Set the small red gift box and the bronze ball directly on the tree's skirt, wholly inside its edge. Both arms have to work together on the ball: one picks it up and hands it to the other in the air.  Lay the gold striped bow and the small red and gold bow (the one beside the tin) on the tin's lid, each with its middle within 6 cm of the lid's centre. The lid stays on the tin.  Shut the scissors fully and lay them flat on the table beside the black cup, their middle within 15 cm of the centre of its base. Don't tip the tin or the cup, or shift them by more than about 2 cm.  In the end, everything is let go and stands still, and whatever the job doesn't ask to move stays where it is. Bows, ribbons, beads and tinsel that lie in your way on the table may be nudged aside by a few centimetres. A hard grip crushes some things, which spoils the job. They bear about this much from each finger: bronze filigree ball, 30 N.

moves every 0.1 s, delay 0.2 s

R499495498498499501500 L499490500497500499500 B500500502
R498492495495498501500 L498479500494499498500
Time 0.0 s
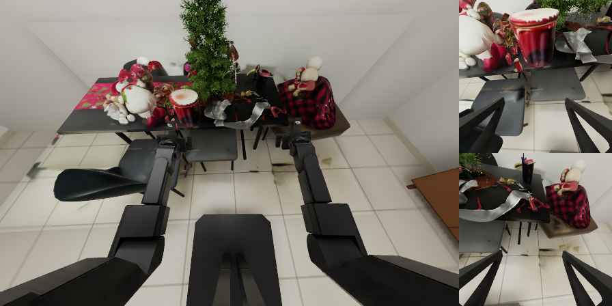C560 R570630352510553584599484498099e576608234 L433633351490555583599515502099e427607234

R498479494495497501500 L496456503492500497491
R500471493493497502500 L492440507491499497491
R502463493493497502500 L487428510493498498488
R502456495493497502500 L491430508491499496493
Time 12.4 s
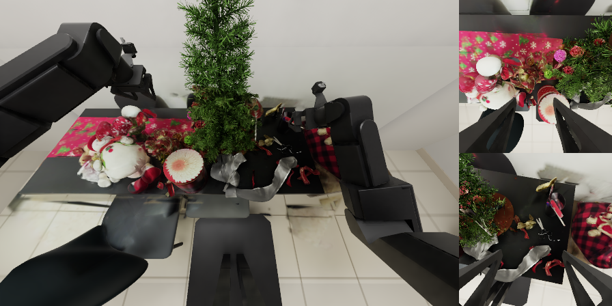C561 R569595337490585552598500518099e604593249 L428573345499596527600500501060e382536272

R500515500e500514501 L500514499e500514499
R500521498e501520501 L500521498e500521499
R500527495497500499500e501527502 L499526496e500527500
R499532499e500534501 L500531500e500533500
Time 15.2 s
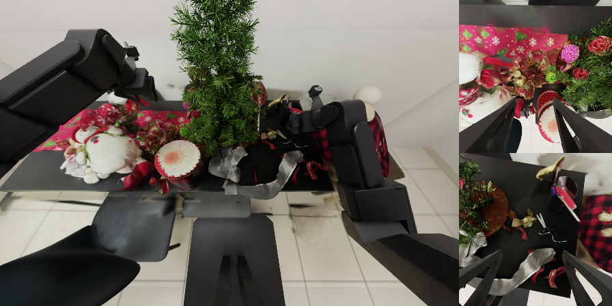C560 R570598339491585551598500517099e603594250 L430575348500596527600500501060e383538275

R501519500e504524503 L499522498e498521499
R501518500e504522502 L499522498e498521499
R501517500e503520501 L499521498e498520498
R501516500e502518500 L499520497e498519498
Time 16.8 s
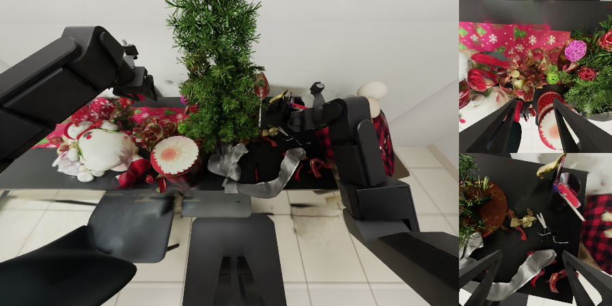C560 R567595336491585552598500518099e601593248 L426574345500596527600500500060e380536272

R501503499
hold
hold
hold
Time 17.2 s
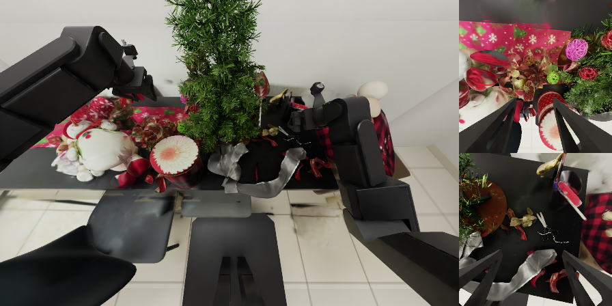C561 R569602338490585552598500518099e603599250 L428581347500596527600500501060e381543274

L500498501
hold
hold
hold
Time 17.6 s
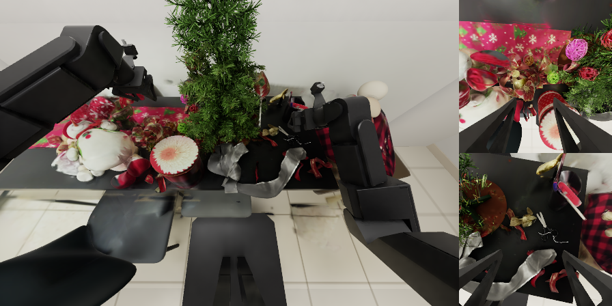C561 R569602338491585552598500518099e603599250 L428580347500596527600500500060e381542274

hold
R501507504498497499494
R503514507497495497494
R510525513494493494486e522480512
R512530518492491492489e526473520
R515519514494495492495
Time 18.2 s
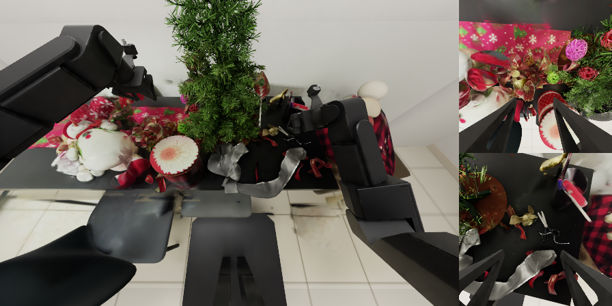C561 R568606339488586549597499524091e605597251 L428580347500596527600500500060e381542274

R510521514494495495489
R506528515493490494489
R510522514494494494494e511480520
R514522515494495494489e512477521
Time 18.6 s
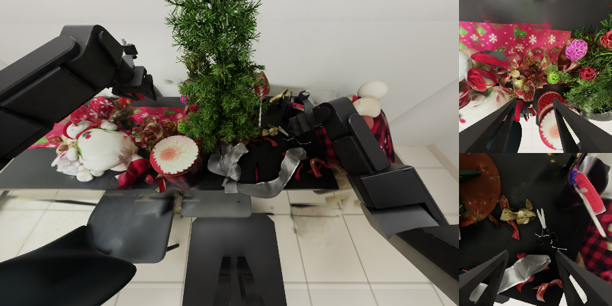C561 R571615344491591540593493537074e612590256 L428580347500596527600500500060e381542274

R515524515494492491488
R510522515494495494493
R507519512494496496490
R504516511496496497490e499488518
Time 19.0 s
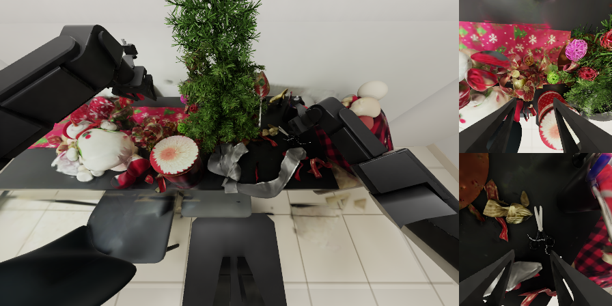C561 R575624349495595532587488548059e614583264 L428580347500596527600500500060e381542274

R504513512497497497495e499487518
R503511508497496496500
R508508508498498497500
R504505506
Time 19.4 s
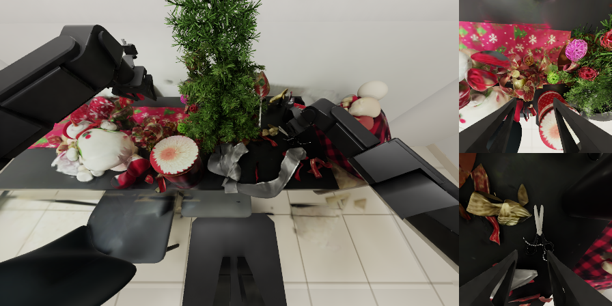C561 R575630352497596526583488555048e614579269 L428580347500596527600500501060e381542274

R502504507499499498496
R500504507499498498500e498492511
R501504508499498498500e498491513
R501504507498497498500
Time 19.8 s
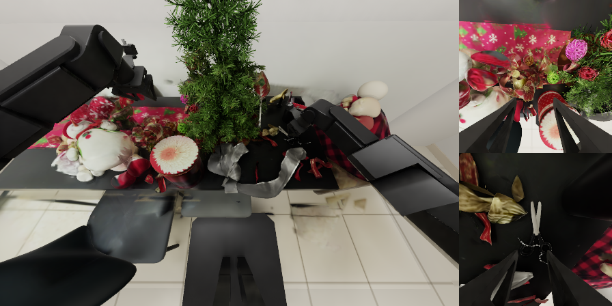C561 R577633353499597524581487557046e614578271 L428580347500596527600500500060e381542274

R505503506
R502501505
R498499504
R497498504
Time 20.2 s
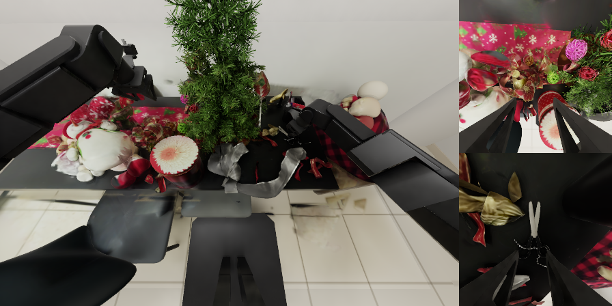C561 R578635354500598522579486559045e613576274 L428580347500596527600500500060e381542274

R497498504
R498499504
R499500502
hold
R498501500
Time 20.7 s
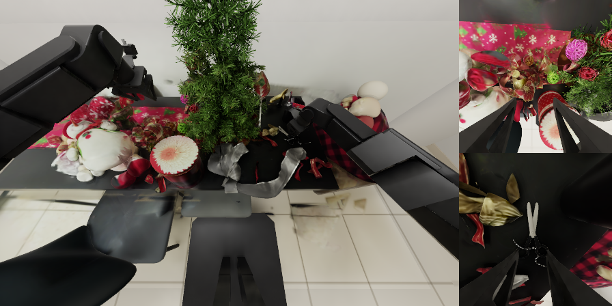C561 R579634355501598522580486559045e613575275 L428580347500596527600500500060e381542274

R498501500
R498501500
R498501500
R498501500
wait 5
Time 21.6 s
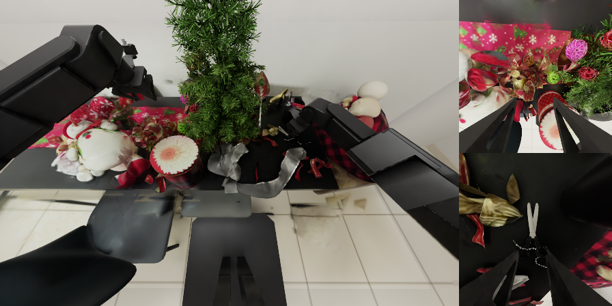C561 R578634355501598522580486559045e613575275 L428580347500596527600500500060e381542274

R500503501
R500506501499500501500
R501509501498500502500
R503510502
R503509502498501502500
R502509501
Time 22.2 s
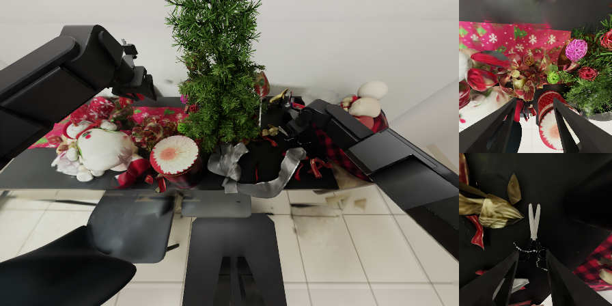C561 R578636355499598521579488560045e612576275 L428580347500596527600500500060e381542274

R502509502499501502500
R502507501
R502507500498501502500
R501507501497501503500e499496506
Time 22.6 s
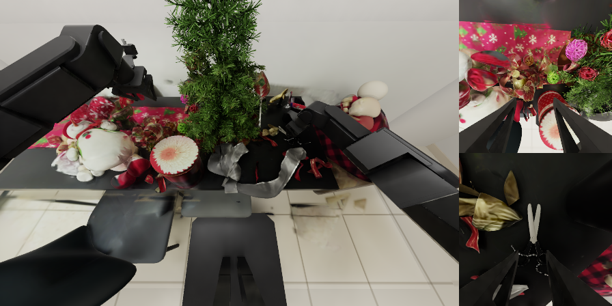C561 R578639356497598520579490560045e611576276 L428580347500596527600500500060e381542274

R502508502497501503500e498496506
R505508502498500502500
R504509501498501503500
R503509500497502502500
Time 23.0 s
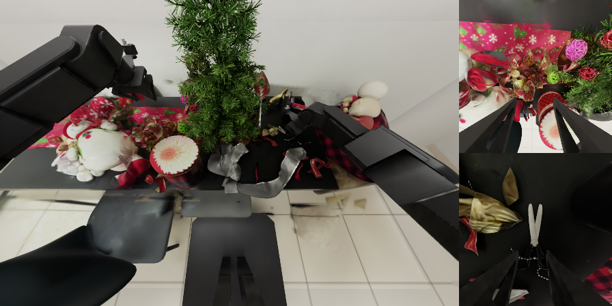C561 R578642356493598517579495561045e611575278 L428580347500596527600500500060e381542274

R502507501
R501507501499501502500
R501508500
R503509500
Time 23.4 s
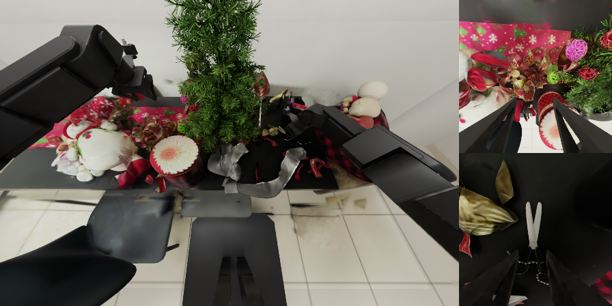C561 R578644356491598515580498560045e609575279 L428580347500596527600500500060e381542274

R502509500
R501508500
R500500500
R500500500500500500500
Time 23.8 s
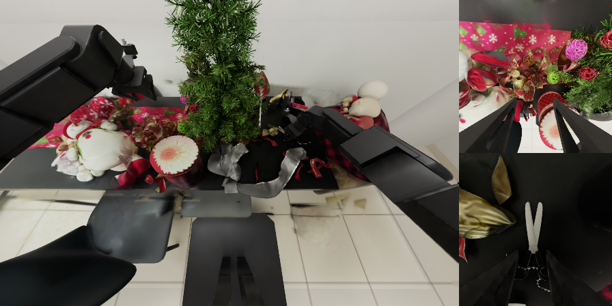C561 R578647357489598515580500560045e609575280 L428580347500596527600500500060e381542274

hold
hold
R501501500500500500491
R501501500500500500491
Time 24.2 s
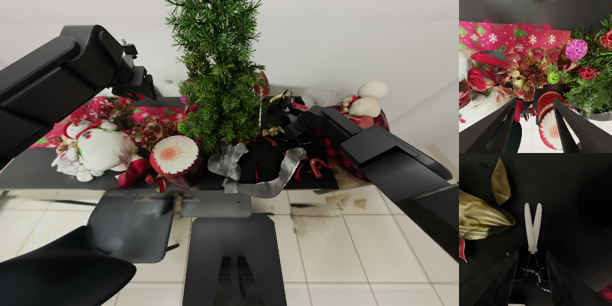C561 R578647357489598515580500560045e608575280 L428580347500596527600500500060e381542274

R501501500500500500482
R500500500500500500482
R500500500500500500482
R501501500500500500485
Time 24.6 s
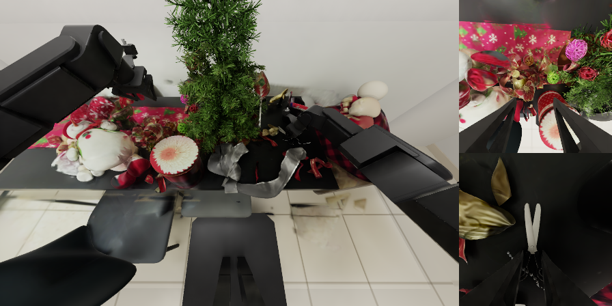C561 R578647357489598515580500560026e608575280 L428580347500596527600500500060e381542274

R501501500500500500491
R501501500500500500491
R501501500500500500491
hold
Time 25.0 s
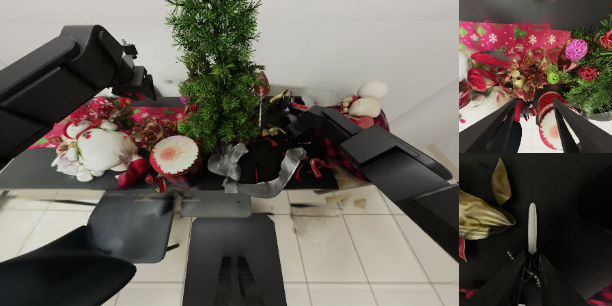C561 R578647357489598515580500560022e608575280 L428580347500596527600500500060e381542274

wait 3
R501500500500500500516
R501501500500500500516
R501501500500500500512
hold
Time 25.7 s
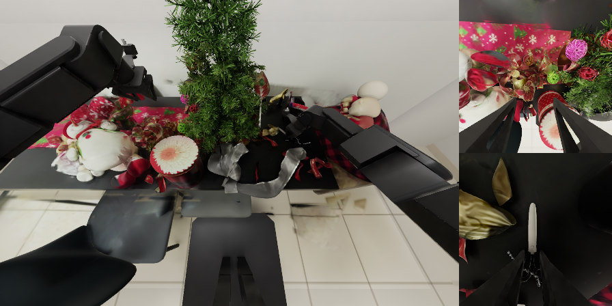C561 R578647357489598515580500560030e608575280 L428580347500596527600500500060e381542274

hold
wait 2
R499491499502501497500
R498481499505501493500
R482469492507502493500
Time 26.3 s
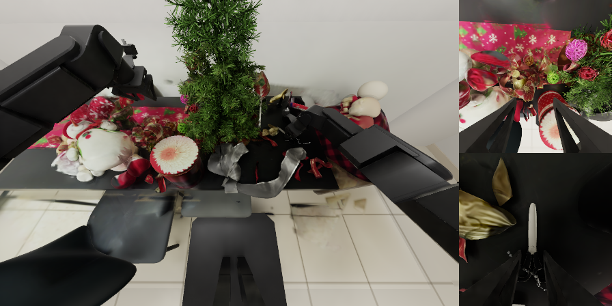C561 R579646357490598515581500559036e609575279 L428580347500596527600500500060e381542274

R475467482506506493500
R469475480505509498500
R468480484504512502500
R477489491504515505505
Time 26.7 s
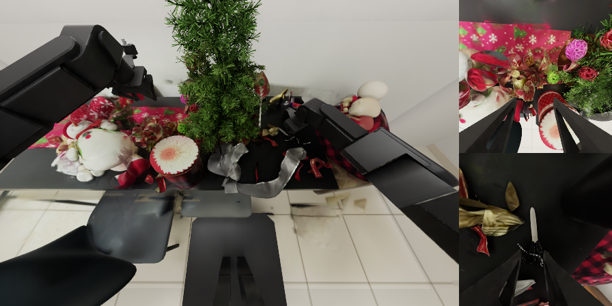C561 R574634355503598522586486550036e610577276 L428580347500596527600500500060e381542274

R476499493504514508505e492513496
R480505493502515508506e492511497
R484505493501514507500
R481506493502515507504
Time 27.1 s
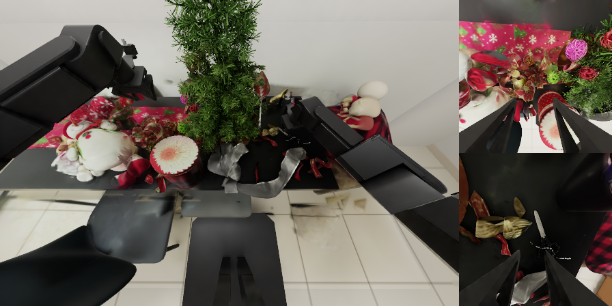C561 R569628354505596527596488526041e608581274 L428580347500596527600500500060e381542274

R479507491502515508500
R481506492502515509505e488513497
R485504494502516508500e490510499
R485503494501515507505
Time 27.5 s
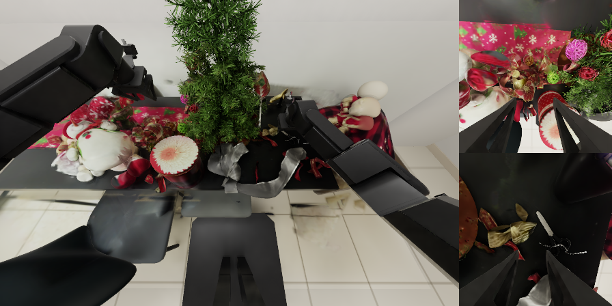C561 R565629353503596529600495505045e604585274 L428580347500596527600500500060e381542274

R481503495502515507500
R480505494502515508505
R484506493502516508500
R486505493502517508500e486511499
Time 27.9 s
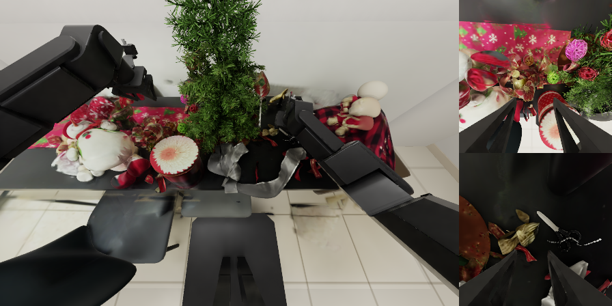C561 R561628353502594533597506477051e599588274 L428580347500596527600500500060e381542274

R484504494502516508500e486509500
R484503495502514506505
R481502497503515507505
R483503496503516508506
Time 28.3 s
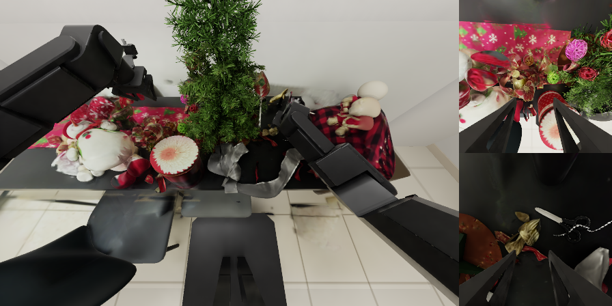C561 R559629352503594535588514455053e594591274 L428580347500596527600500500060e381542274

R487506493502517508500
R488508492501517508505
R487507493501515508500
R490506494500510506500
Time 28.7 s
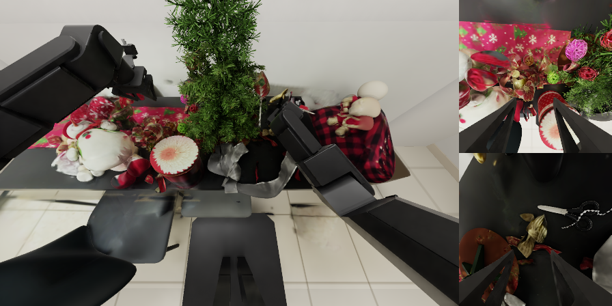C561 R553627353504591540572525435061e584596275 L428580347500596527600500500060e381542274

R492507493500510505500
R494508493500514505500e468517487
R490509492499510506500e467517486
R487513490498507507500
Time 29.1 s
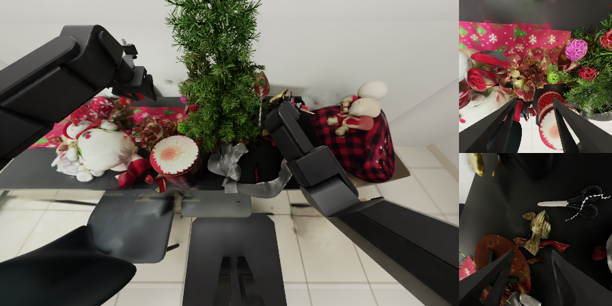C561 R551625354507590544558532425063e576599274 L428580347500596527600500500060e381542274

R497512491498507504500
R499510493498505503500
R498509493e489507492
R498509493e492507492
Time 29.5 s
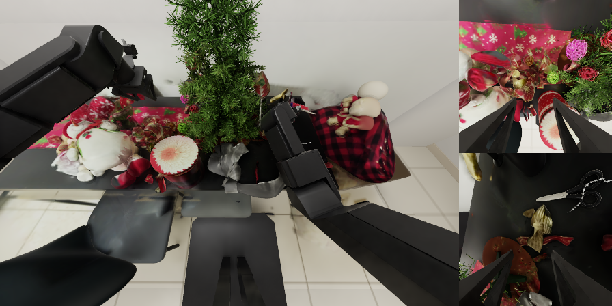C561 R548626353505590544549536421063e568602272 L428580347500596527600500500060e381542274

R496511492498501502500
R497512492
R498511492
R498508494
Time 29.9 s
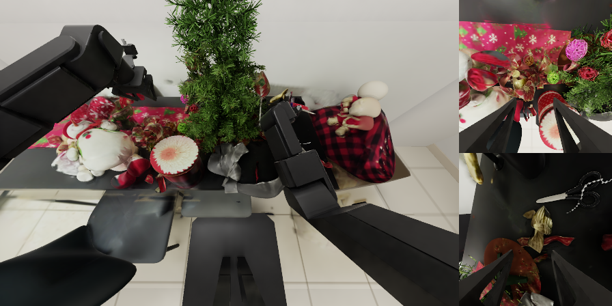C561 R548625353506589544548536420063e566603271 L428580347500596527600500500060e381542274

R499503498
hold
hold
hold
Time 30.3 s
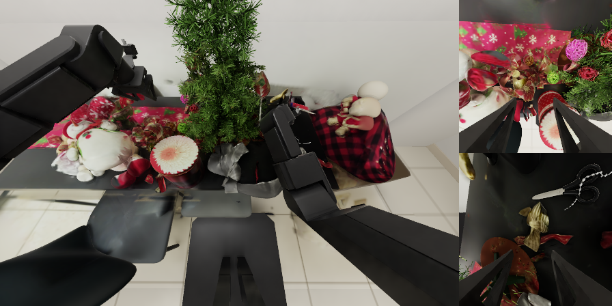C561 R548627352506590543547535419063e565604270 L428580347500596527600500500060e381542274

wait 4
R499507503499500497500
R498513506498500495500
R495521508496501493500
R497520511496501492500e476498507
R496513509497501495500e481498506
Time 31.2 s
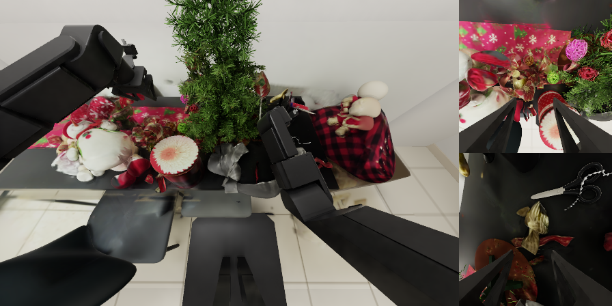C561 R548632352511590541549531418063e562604270 L428580347500596527600500500060e381542274

R500506510499502497500
R503504512499500497500
R503505511498500498500
R502506509498501498500
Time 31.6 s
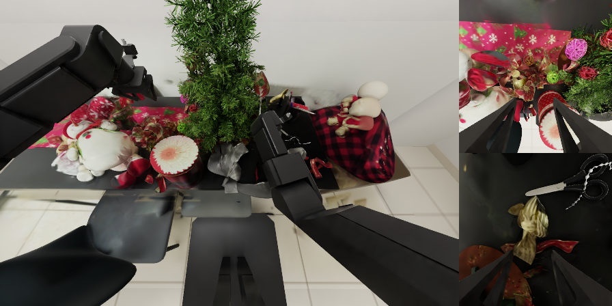C561 R547638353518591537549524417063e556604270 L428580347500596527600500500060e381542274

R500508506498500498495
R496511504497499499495
R496512503497499499500
R495513501496500499500
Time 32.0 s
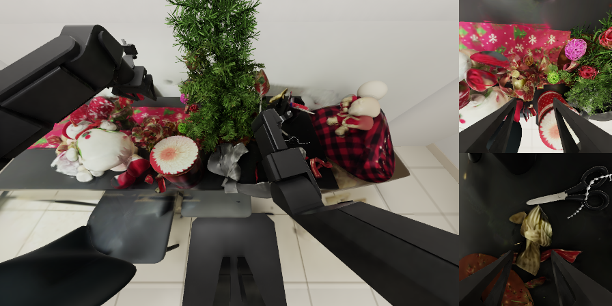C561 R550639357522590537549523416060e555603273 L428580347500596527600500500060e381542274

R494514499496499499500
R492513497496499500495
R491512495496498500495
R491512495496498500492
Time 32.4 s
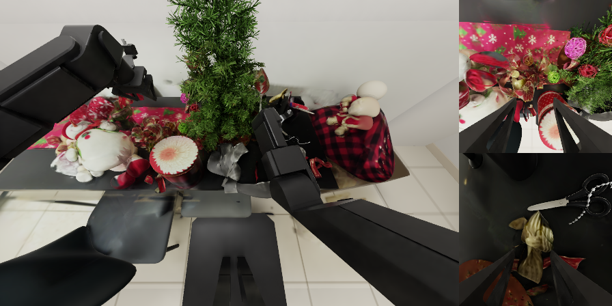C561 R551640359523590537548522415058e555602274 L428580347500596527600500500060e381542274

R491511495496498500492
R491511495496498500492
R492510496497498500492
R492509496497498500492
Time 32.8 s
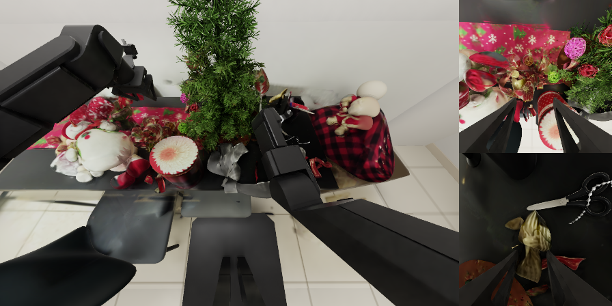C561 R551640359523590536548521415046e554602275 L428580347500596527600500500060e381542274

R494508496498499499492
R494507496498499500492
R494506495498499500492
R494506495498499500492
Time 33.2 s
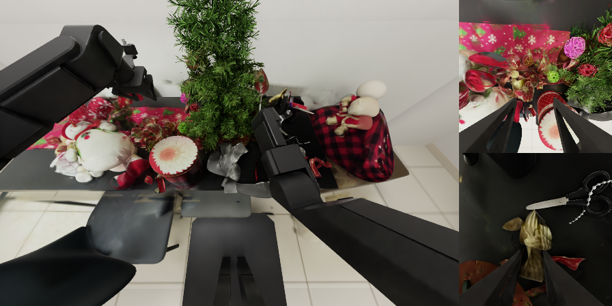C561 R551641359523591535548520415034e554601275 L428580347500596527600500500060e381542274

R494506496499498499492
R495506496499498499495
R494506496499498500495
R495506496499499500506
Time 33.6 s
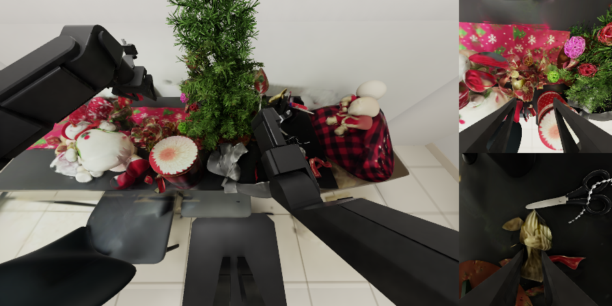C561 R551641359523591534548520415029e554601275 L428580347500596527600500500060e381542274

R496506496
R499505496
R501504497
R502503497
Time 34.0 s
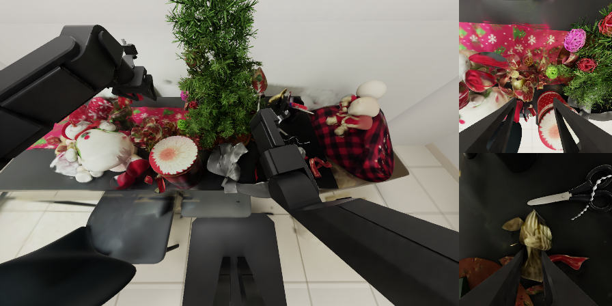C561 R549641359523591534549520415029e554601275 L428580347500596527600500500060e381542274

R502503497
R502503497
R503503497
R504497495501499504500
R505491493503499507500
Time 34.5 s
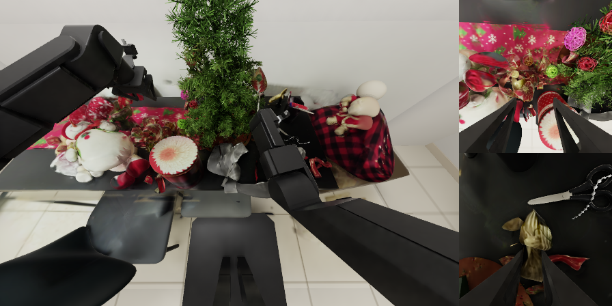C561 R549641358523591535550520415029e554602275 L428580347500596527600500500060e381542274

R514480491506496507500
R520469492508492508500
R533461495510488502500
R535454499511486499500
